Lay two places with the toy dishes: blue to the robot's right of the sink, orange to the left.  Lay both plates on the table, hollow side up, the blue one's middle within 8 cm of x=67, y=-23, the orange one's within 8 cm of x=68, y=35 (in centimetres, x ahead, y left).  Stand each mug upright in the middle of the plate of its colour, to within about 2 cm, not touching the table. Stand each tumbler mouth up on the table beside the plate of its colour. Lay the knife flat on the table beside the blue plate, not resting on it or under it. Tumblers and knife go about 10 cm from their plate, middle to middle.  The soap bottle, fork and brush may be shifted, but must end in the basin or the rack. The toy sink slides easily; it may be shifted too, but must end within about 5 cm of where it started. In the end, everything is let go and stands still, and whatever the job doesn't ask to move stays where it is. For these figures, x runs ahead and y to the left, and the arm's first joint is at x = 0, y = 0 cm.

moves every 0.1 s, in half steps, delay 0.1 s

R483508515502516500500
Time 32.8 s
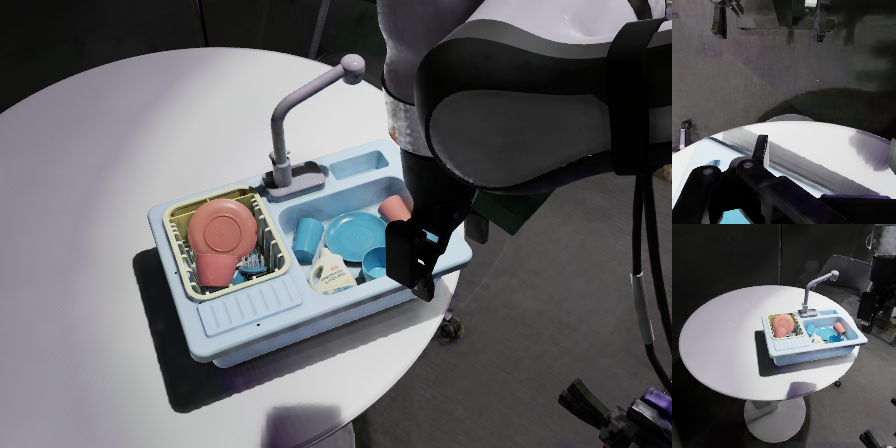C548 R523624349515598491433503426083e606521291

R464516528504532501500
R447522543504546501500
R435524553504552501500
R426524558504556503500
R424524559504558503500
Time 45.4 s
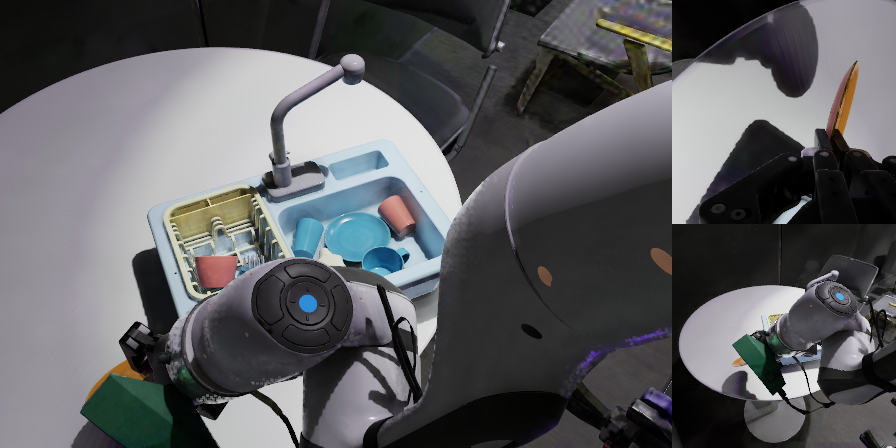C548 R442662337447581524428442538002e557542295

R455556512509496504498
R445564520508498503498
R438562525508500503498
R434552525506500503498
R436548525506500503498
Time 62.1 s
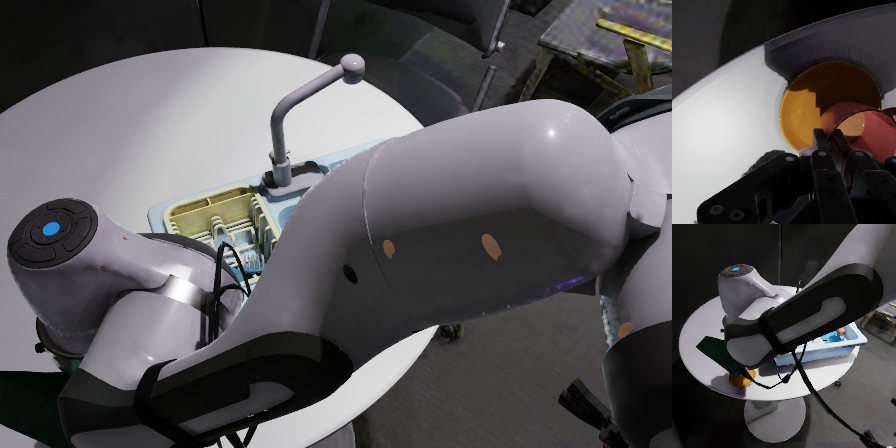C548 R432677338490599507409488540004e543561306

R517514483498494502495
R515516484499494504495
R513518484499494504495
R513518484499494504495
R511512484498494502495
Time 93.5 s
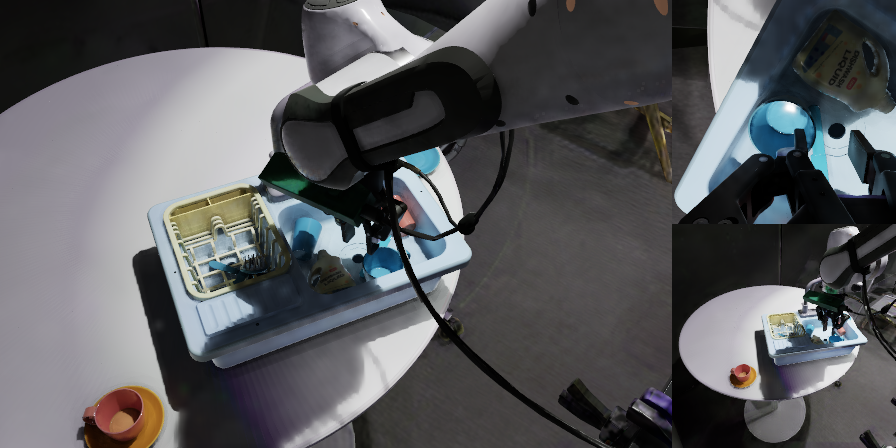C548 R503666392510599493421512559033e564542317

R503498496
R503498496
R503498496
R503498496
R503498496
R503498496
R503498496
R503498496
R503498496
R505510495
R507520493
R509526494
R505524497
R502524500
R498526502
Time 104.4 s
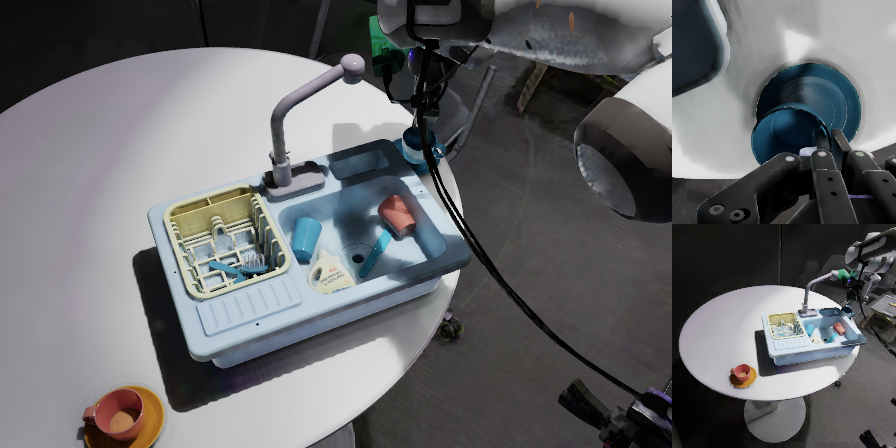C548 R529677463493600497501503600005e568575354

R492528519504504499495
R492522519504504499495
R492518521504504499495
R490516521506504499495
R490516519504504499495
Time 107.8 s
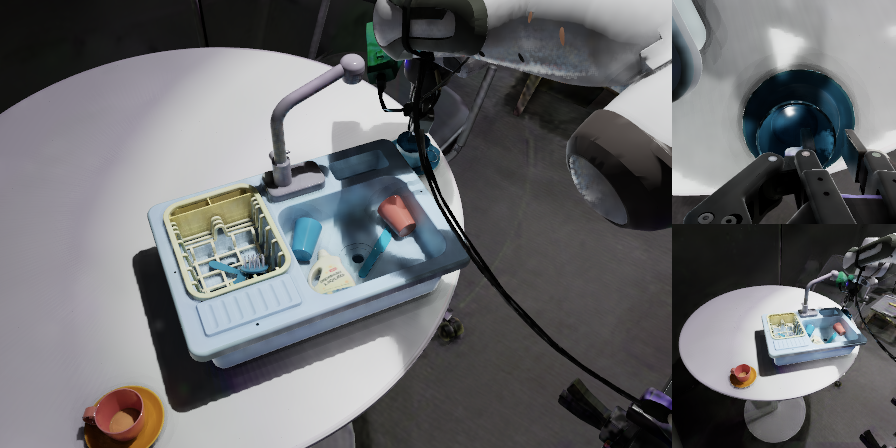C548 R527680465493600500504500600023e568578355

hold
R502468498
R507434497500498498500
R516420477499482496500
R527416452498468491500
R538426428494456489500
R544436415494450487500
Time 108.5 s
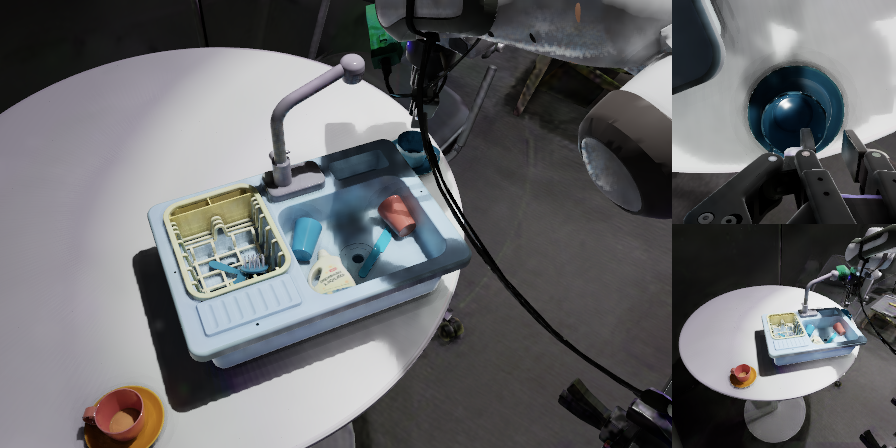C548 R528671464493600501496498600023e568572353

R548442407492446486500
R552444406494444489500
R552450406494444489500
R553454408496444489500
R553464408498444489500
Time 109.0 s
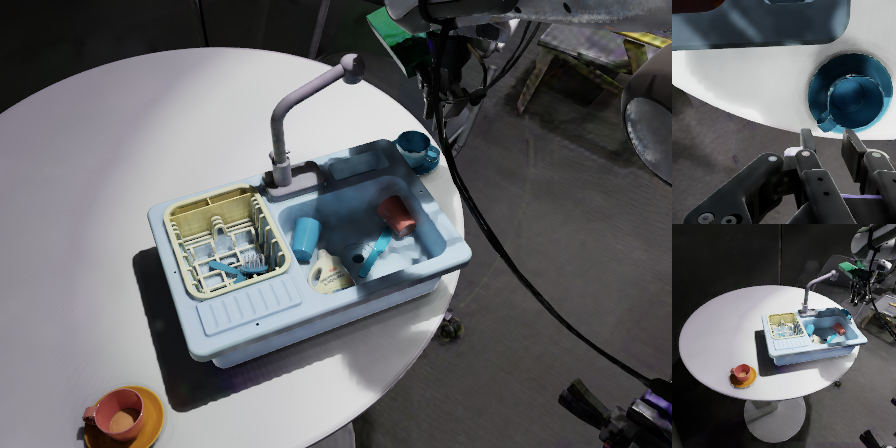C548 R533661449501600497464503593023e569556343

R553472408500444490500
R553482408500444490500
R553486408499444492500
R547488411499444492500
R544486417499444492500
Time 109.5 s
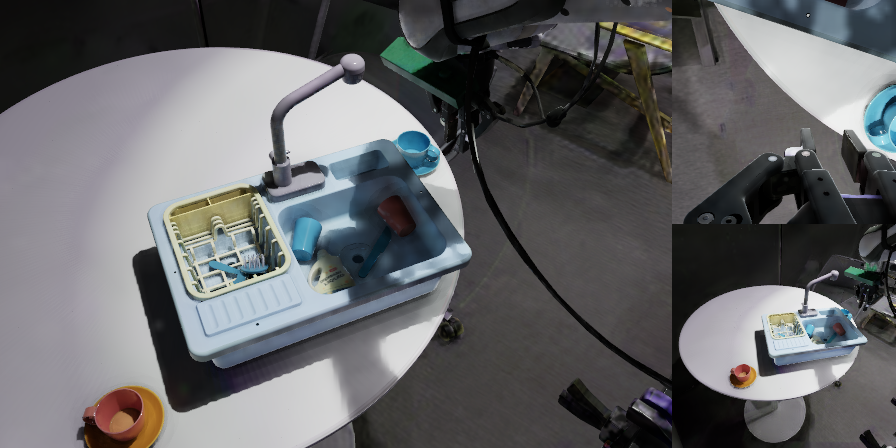C548 R540658433508600497435507575023e573544332

R532486425499444492500
R523486431501444492500
R511486441501444492500
R503486448501444492500
R492486456499444492500
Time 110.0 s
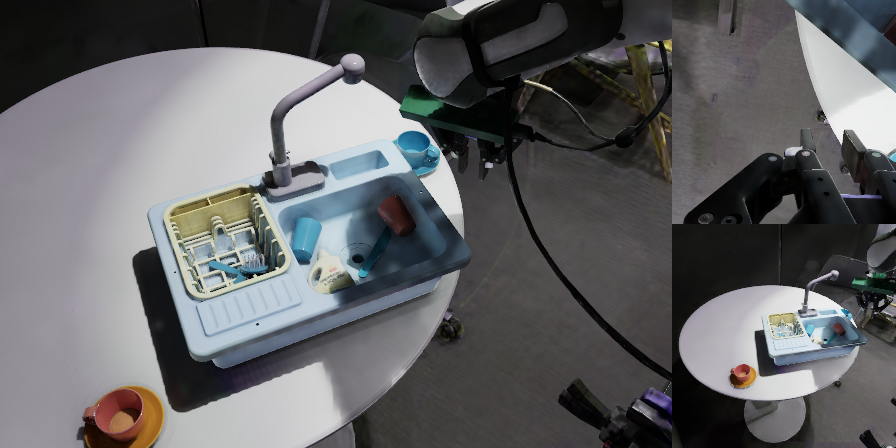C548 R543657418514599499414512549023e578535323

R485486463499444492500
R475486471501444492500
R467486478501446492500
R458488484501446492507
R451488491501446492507
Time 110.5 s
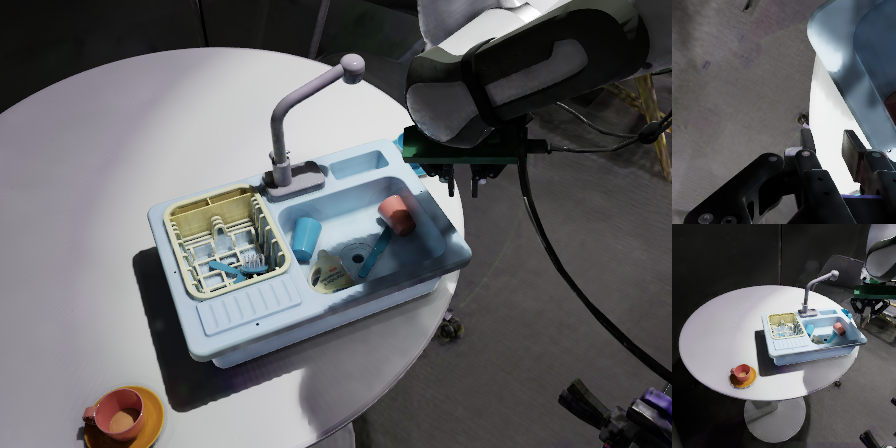C548 R537657408518598504403517516023e579532318

R442488497502444490513
R434488504502444490507
R424488513502446490513
R417486521502446490507
R422500535502452490511
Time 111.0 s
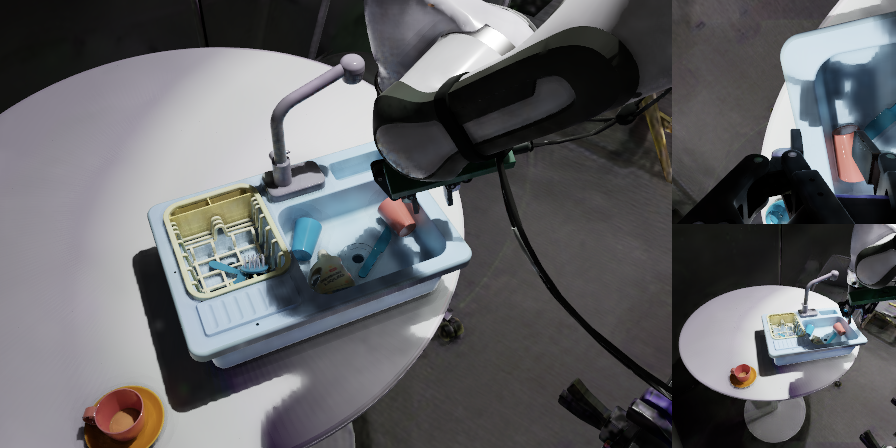C548 R525656402519598510404521482041e577533315

R431518544502458488505
R453542558502472490505
R469556568502484490500
R481558572503492492500
R485552570503496494500
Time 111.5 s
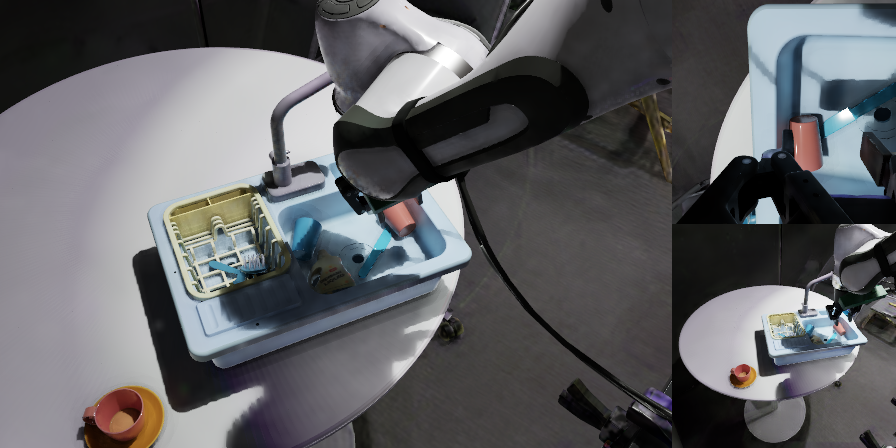C548 R515660402520597513410524462050e571536317

R486544565
R487534559
R488528553
R489524549
R489522547
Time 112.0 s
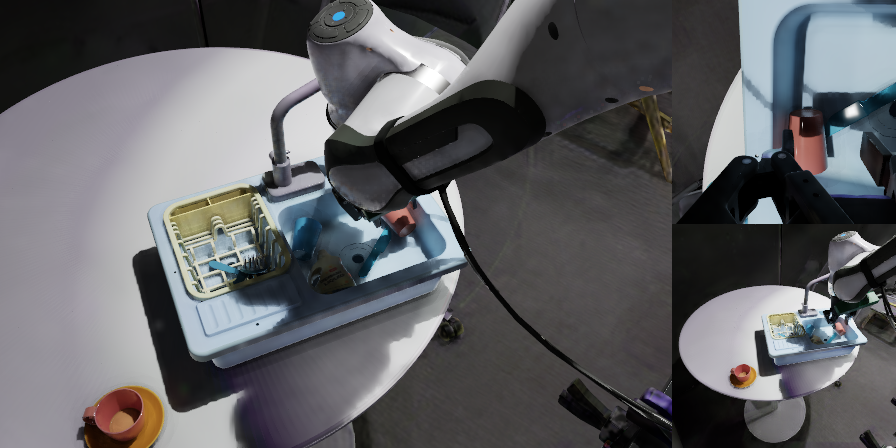C548 R515667407522596514411526462050e567541321

R488522545
R488522545
R488518543
R489514539
R489510537
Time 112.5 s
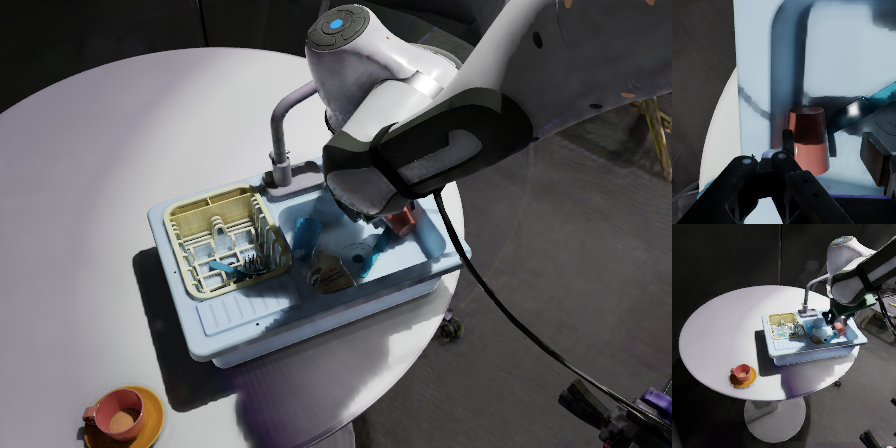C548 R514669409523596515412527461050e565543322

R490506535
R490506535
R492504533
R492504531
R492502523
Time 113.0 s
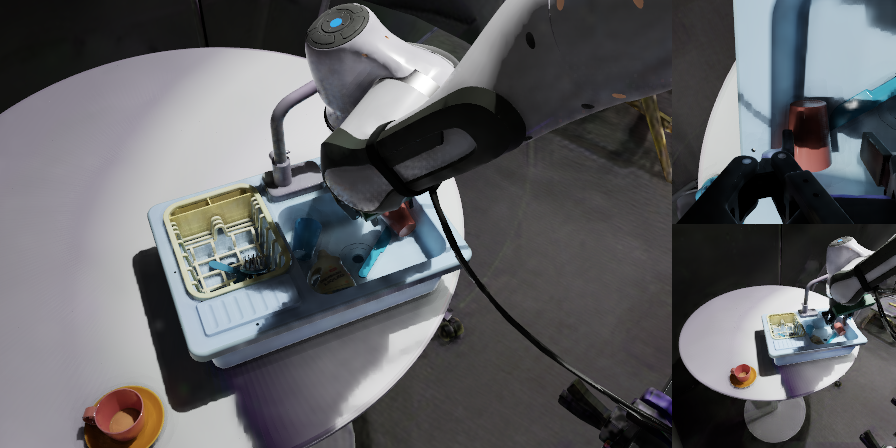C548 R514670411522596515411526462050e564545323

R494500513
R495498503
R499496496
R501494492
R503494492
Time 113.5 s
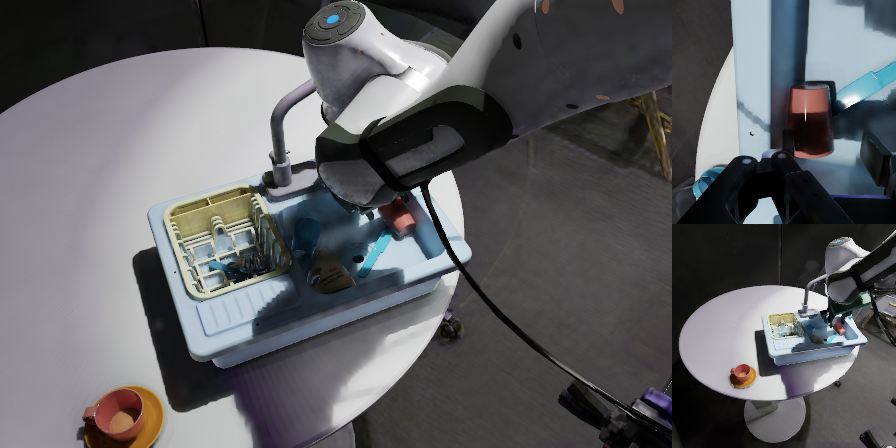C548 R513671414522596515411526461050e563547325

R505496493
R505496495
R505496495
R503496496
R503494496
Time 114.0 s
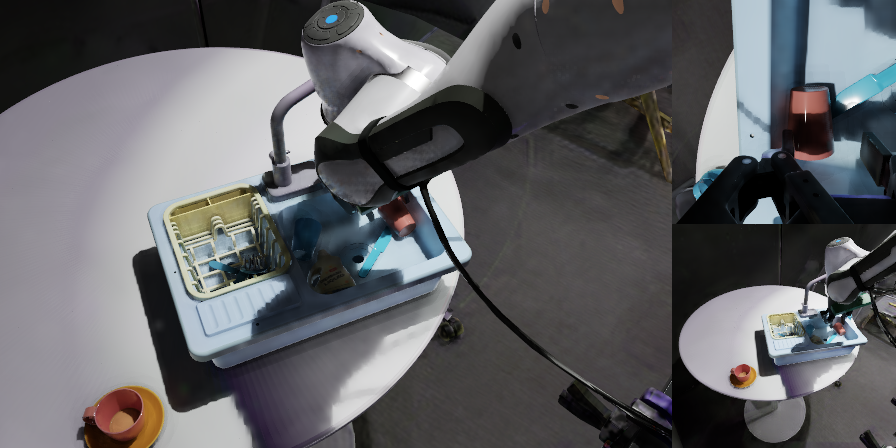C548 R513671414522596515412526461050e563547325

R503494496
R503496496
R503498496
R503500496
R503500496
R503502496
R503502496
hold
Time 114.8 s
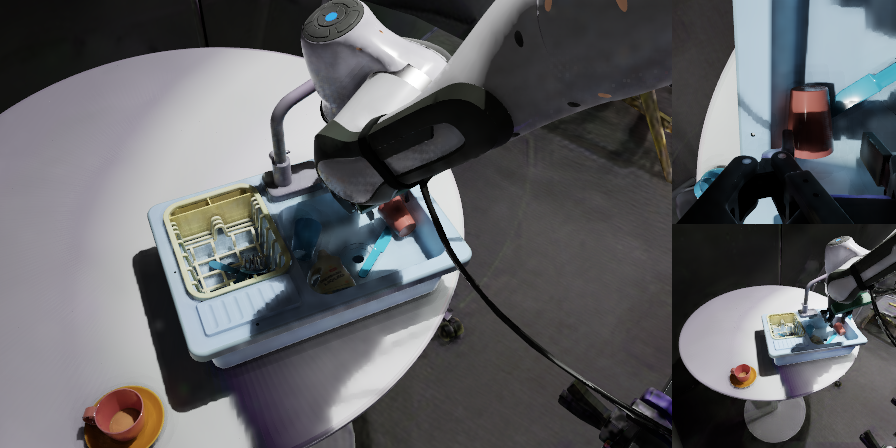C548 R513670414522596515412526461050e563546325

hold
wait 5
R501504504
R505508505
R505514505
R507518507
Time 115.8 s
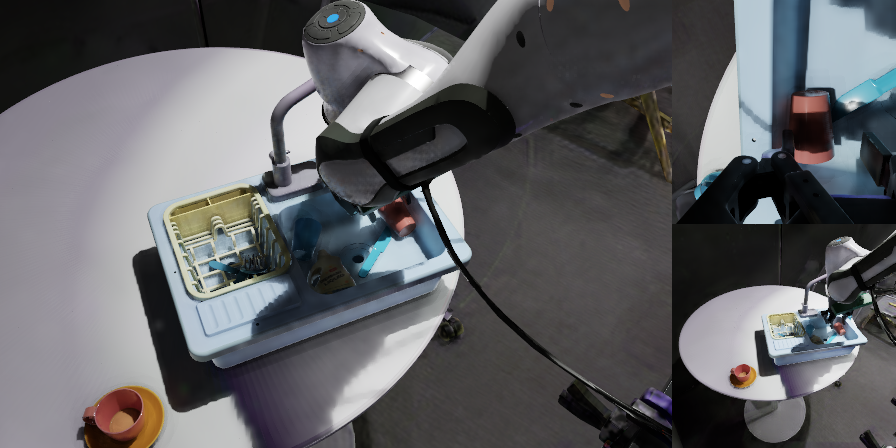C548 R514671413522596514412526461050e563546325

R503522507
R500526510
R498530510
R498534512
R498532512
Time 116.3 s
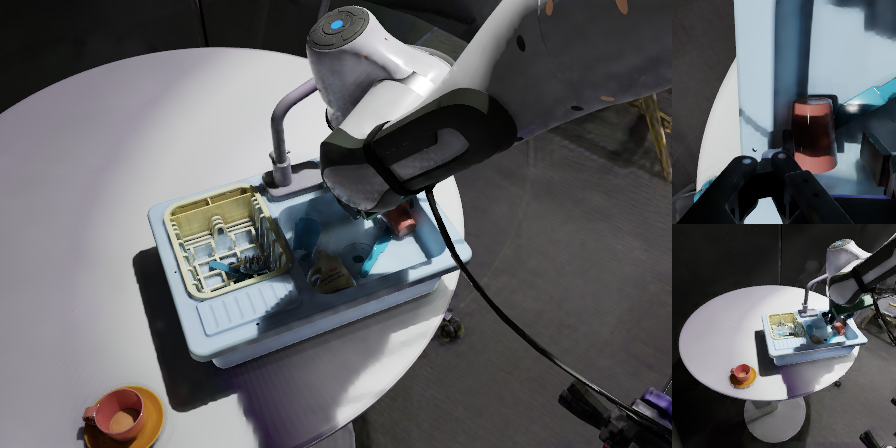C548 R515672412522596514412526461050e563546325

R496534511
R496536511
R496532511
R496528511
R496526511
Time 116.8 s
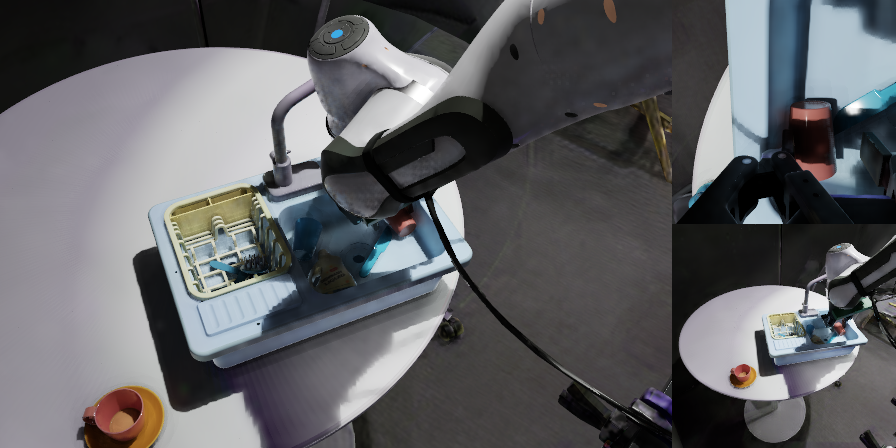C548 R515675412523596514412526461050e563547325

R496526511
R496526511
R496526511
R496526511
R496526511
R496526511
R498506512
R502488513
R502488513
R502488513
R502488513
R502488513
R502490513
R502492511
R501496506
hold
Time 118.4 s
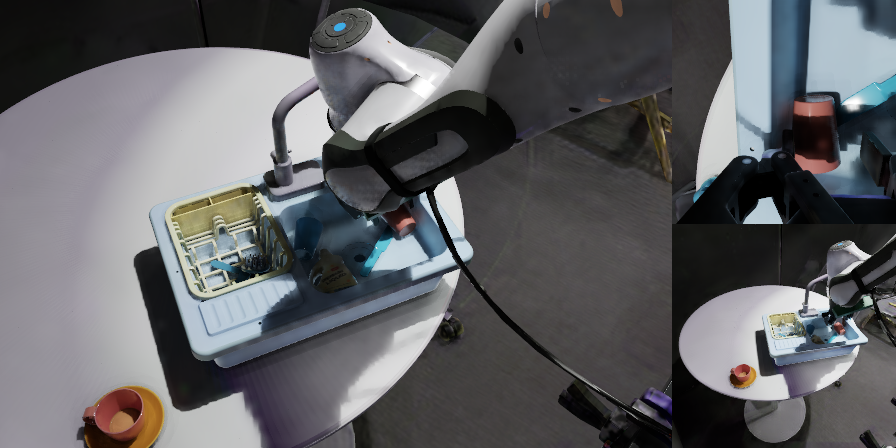C548 R515673414522596515411526462049e563547325

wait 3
R500508500
R500514500
R500520500500498500500
R500526502
R500528502
R500532502
R497536504
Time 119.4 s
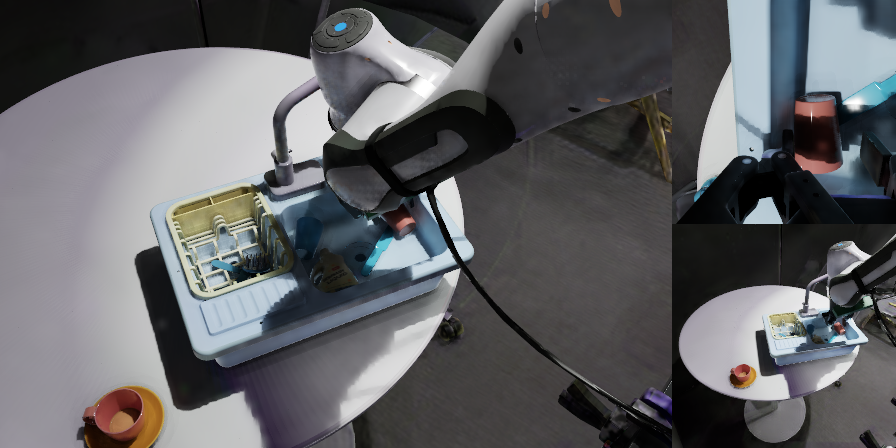C548 R515674414522596515411526462049e563547326

R497532504
R497528504
R497522504
R495520503
R495520503
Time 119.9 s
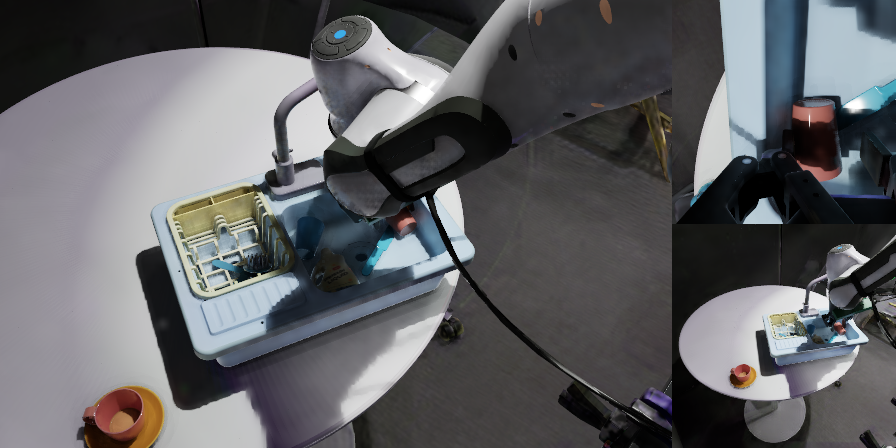C548 R515675414522596515411526462049e562548326

R495520503
R495520503
R496516501
R496508501
R496498501
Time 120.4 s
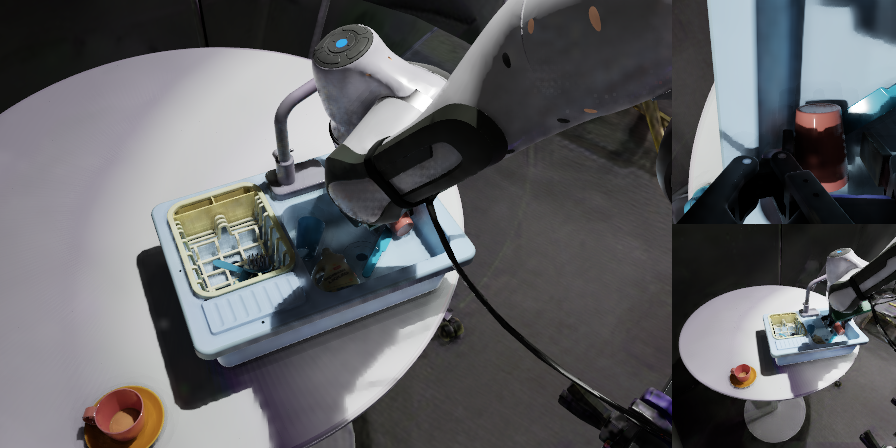C548 R515679414522596515412526461049e562549327

R496492501
R496492499
R496492499
R498494498
R499494496
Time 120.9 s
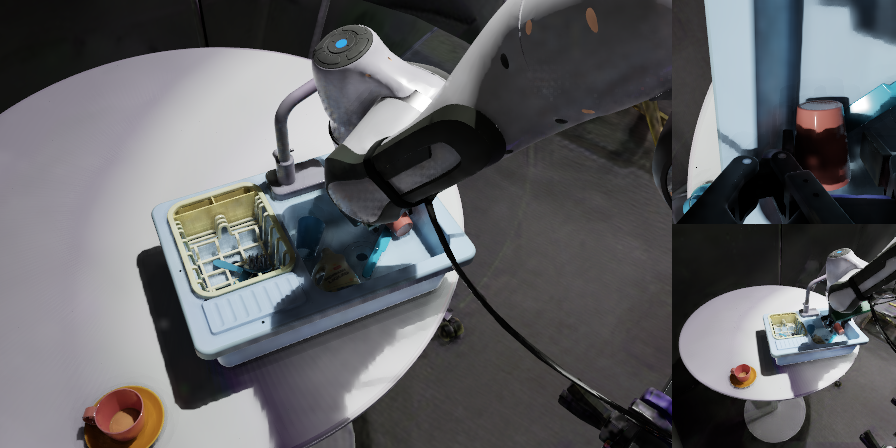C548 R515679415521596515411526461049e561549327

R501496494
R501496494
R501496494
R501496494
R501496494
R503496494
R503496494
R503498494
R503498496
R503500496
hold
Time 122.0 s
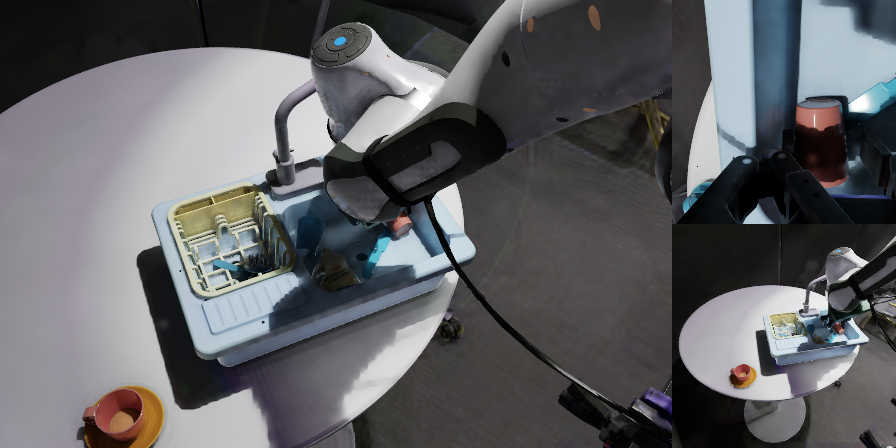C548 R514678415521597515411526461049e562549327

hold
hold
R502502498500498500460
R502502498500498500460
R502500498500498500460
R500500500500498500460
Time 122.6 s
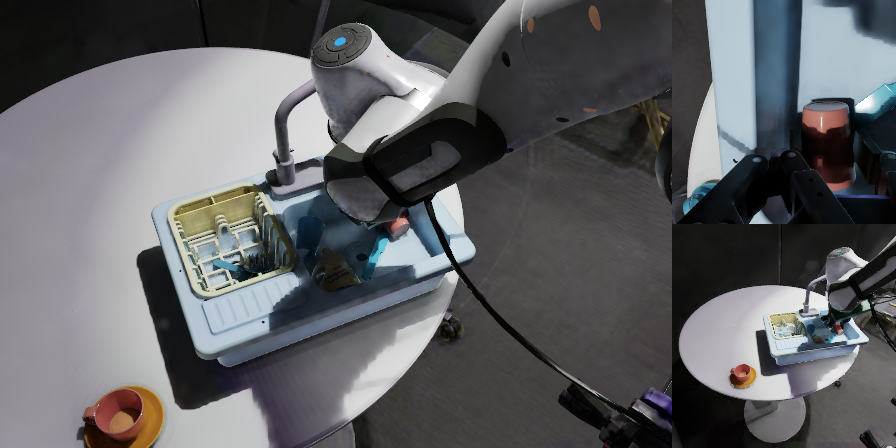C548 R515678414522596515412526461039e562549327

R500500500500498500461
R500500500500498500460
hold
hold
hold
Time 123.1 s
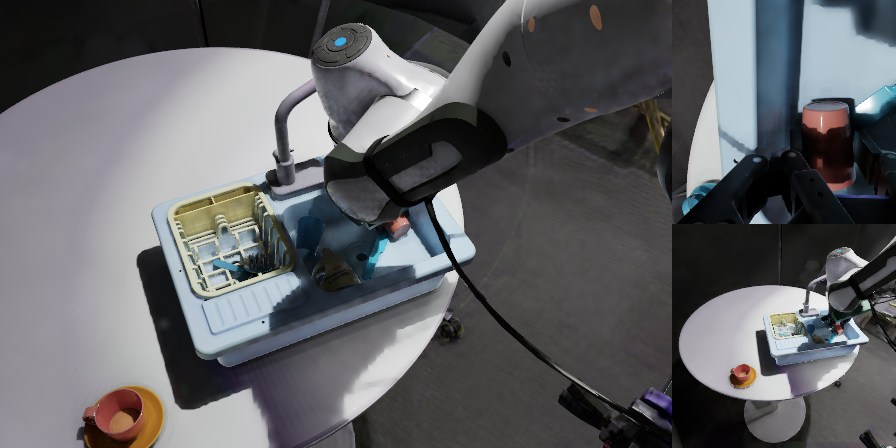C548 R515678414522596515412526460039e562548326

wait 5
R497468495
R496436491502502500490
R495398485513502504490
R498370479525502509490
R487384459532504512490
R473410438536504517490
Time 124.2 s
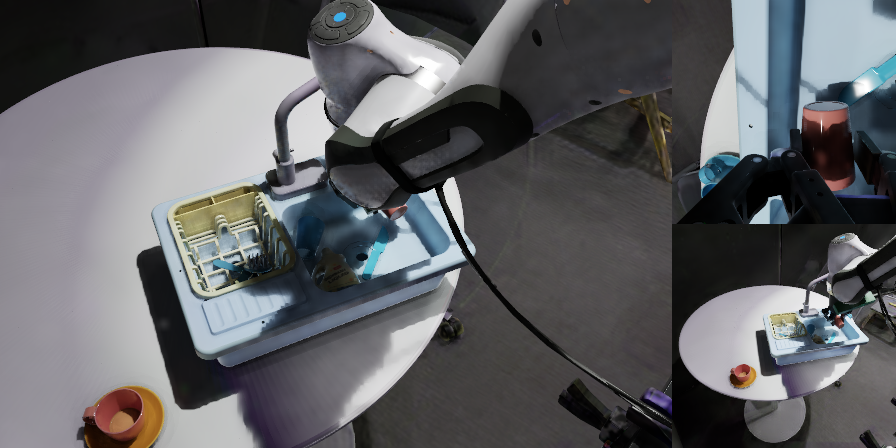C548 R512665414519596522412526460039e566543322

R471446434532504516490
R465472426530506516490
R458486429530506516490
R452488430529506518490
R464492451522506514490
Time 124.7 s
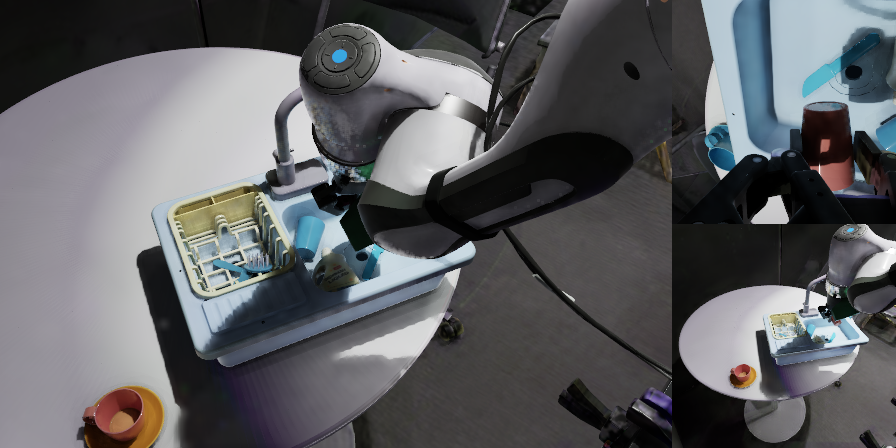C548 R505655401511591540410527465039e572534310

R462490450522506514490
R458486452525506517490
R447484444529506518490
R441488434531504520490
R438488430531504520490
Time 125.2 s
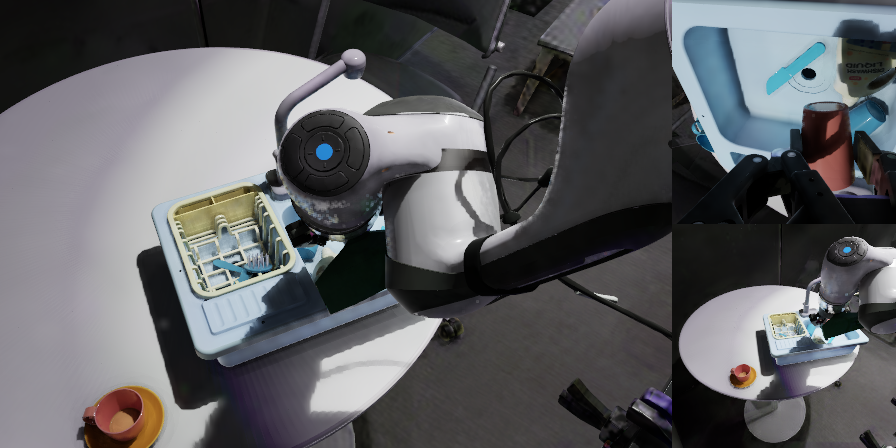C548 R496654389505584554408525469039e573532303

R439490432531504518490
R459490458524506515490
R460488462524508513490
R456488461528508513490
R447490454532506516490
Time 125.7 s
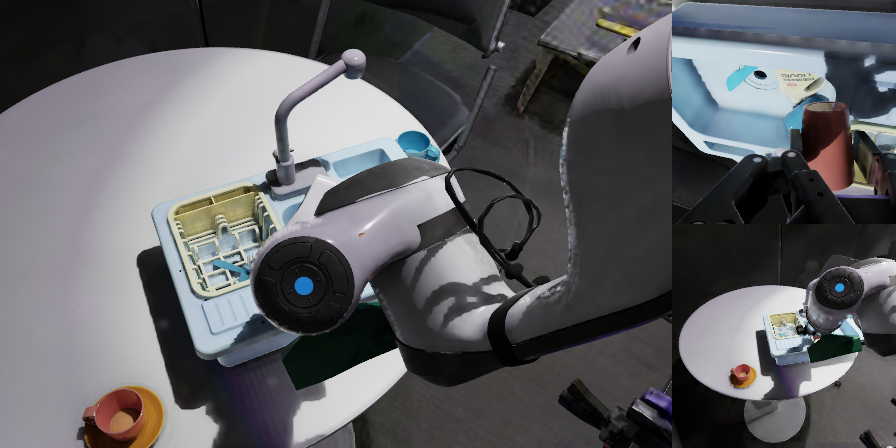C548 R487654375497575566407522471039e572532296

R456492465526506513490
R452498463526506513490
R446500462530506514490
R433500453534506516490
R423502443538506517490
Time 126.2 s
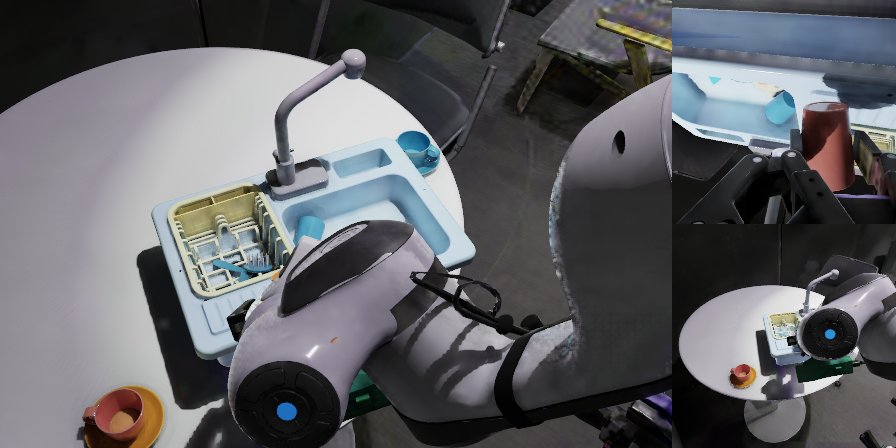C548 R481654365493566575405519475039e569533290

R415504440540504517490
R412506439540504517490
R429504465530504516490
R427506464530504516490
R425506464532502516490
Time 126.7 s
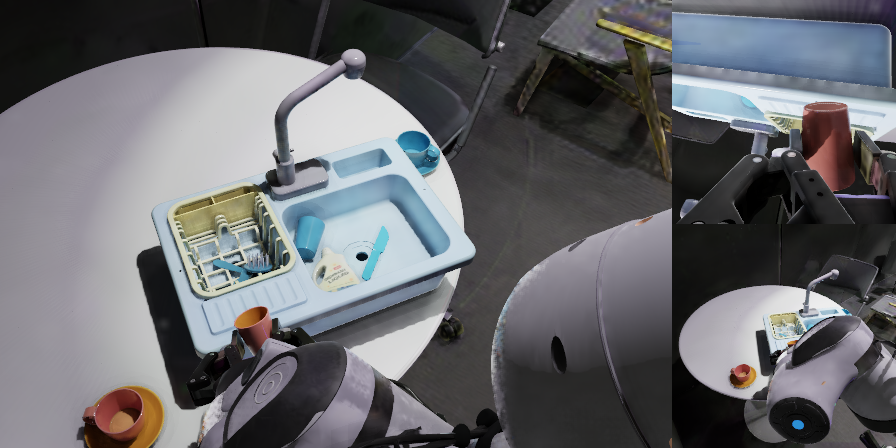C548 R471655351489551585404517478039e562539281

R419508453535502519490
R432508461530502516490
R429514454530502516490
R425518452531502518490
R422518447531502518490
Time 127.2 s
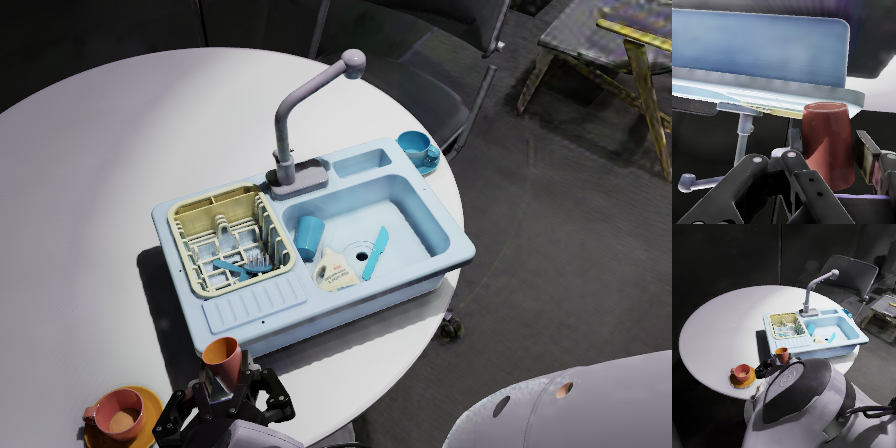C548 R463656342487537592403514480039e556547273

R426540448529502518490
R432562451527502517490
R447558468522504514490
R460574485514506511490
R470578495508506510490
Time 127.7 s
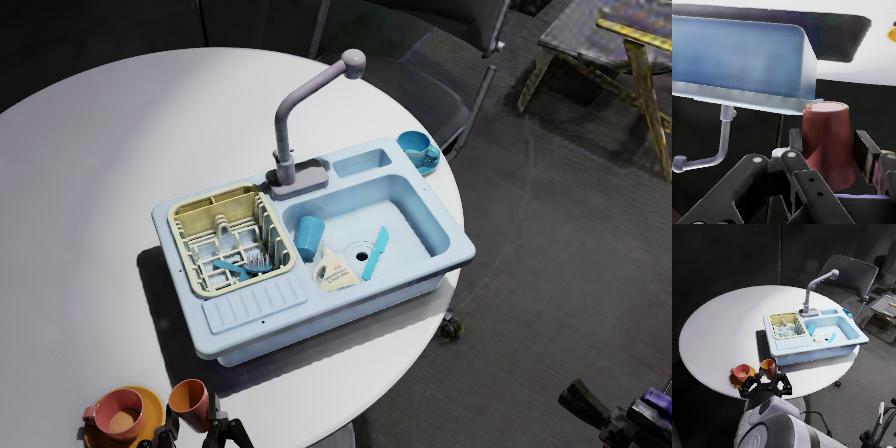C548 R454663333483523596403511480039e548559264

R478578500506506509490
R481572503505506507490
R483566503503506507490
R483556503503506507490
R500500500500500500490
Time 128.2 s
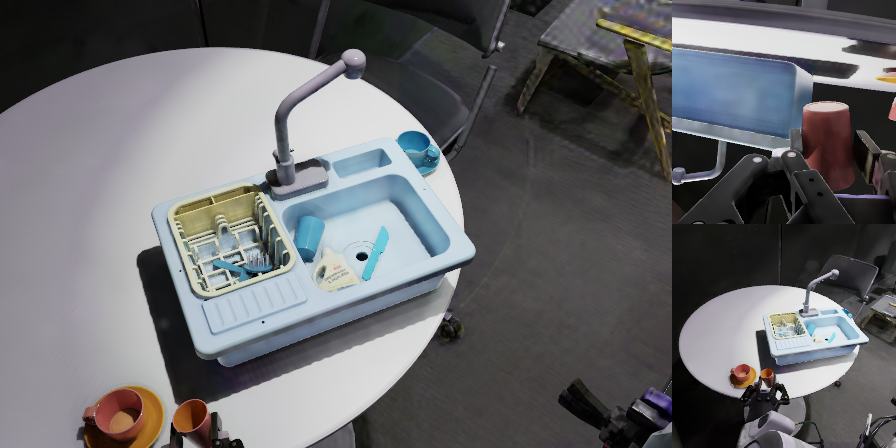C548 R454674333484521596402511481039e544569262

R500500500
R502496500
R500496500
hold
hold
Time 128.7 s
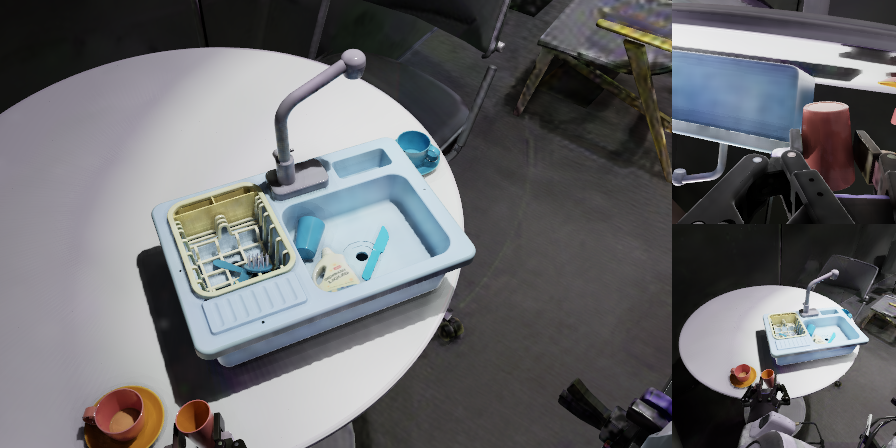C548 R454674333484521597402512481039e543569262

hold
R496502501501502504490
R491506502502504511490
R489512504503504515490
R485516505507506520490
R485518505507506520490
R481522505509508520490
R479524504509508520490
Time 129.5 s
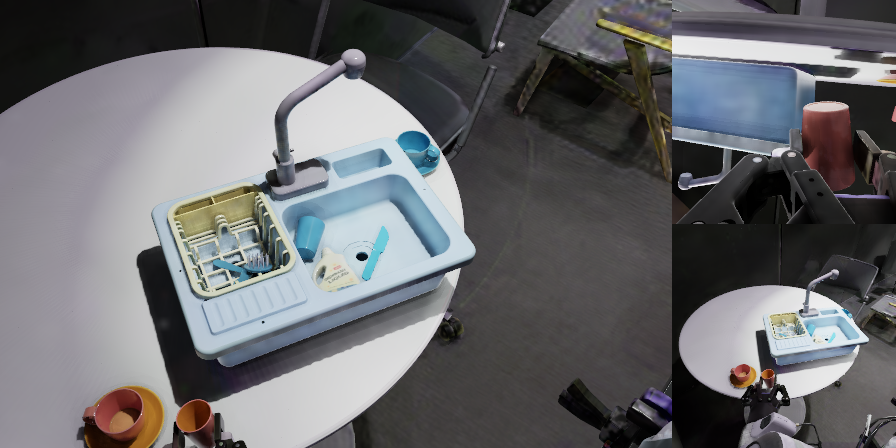C548 R454675333484520597402506482039e543570262

R500500500500500500490
hold
hold
hold
hold
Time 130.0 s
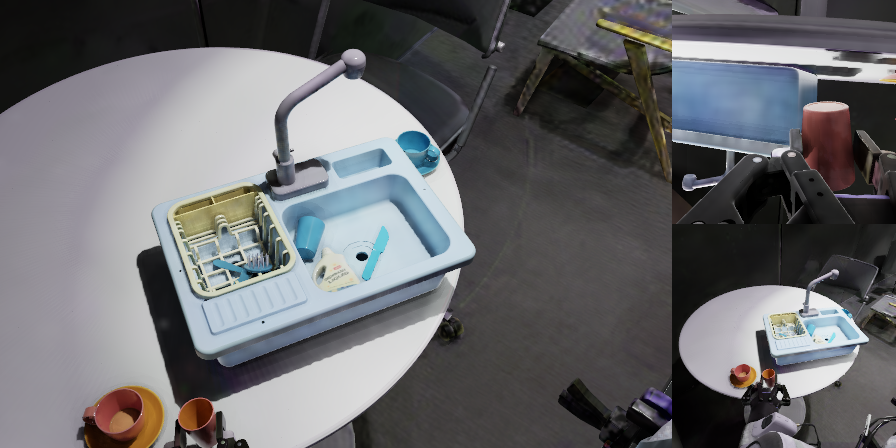C548 R455675334484519597402505483039e543570262

hold
hold
hold
hold
hold
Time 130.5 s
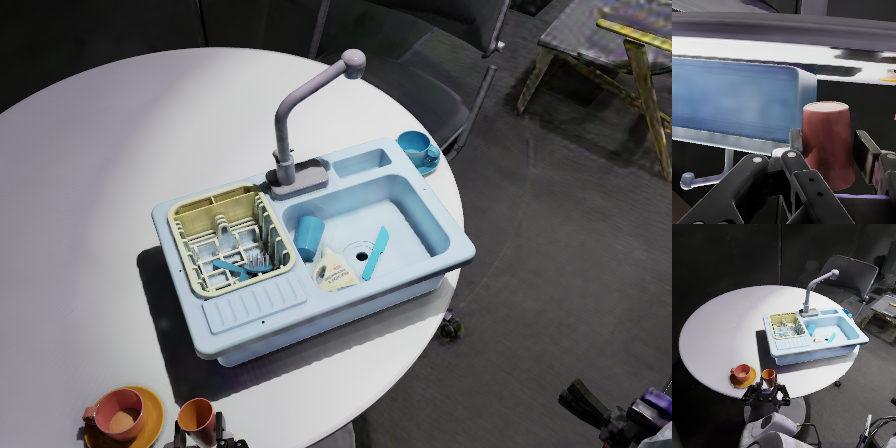C548 R455675333484519597402506483039e543570262

R497500506499510506490
R494500509500520512490
R491498515501530516490
R500500500500500500490
R500500500500500500490
R496496501
R496498501
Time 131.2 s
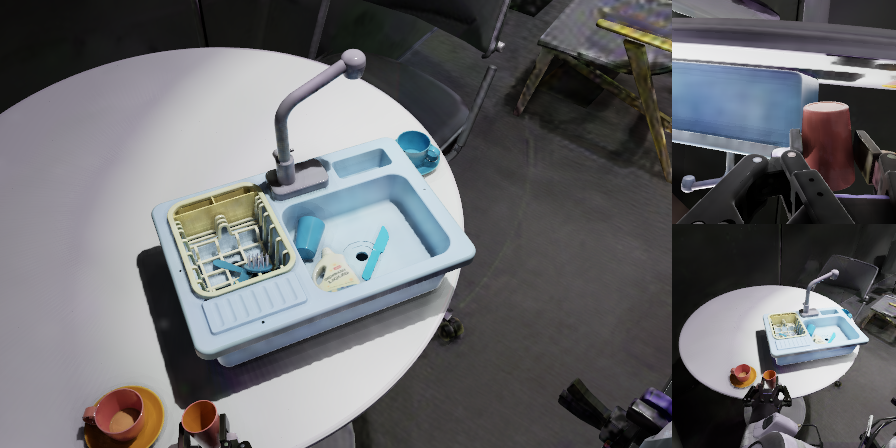C548 R456676333484520597402507483039e543570262

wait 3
R493498507496500501490
R490498510491498502490
R485496516489496502490
R489496516491498502490
R490496519489496502490
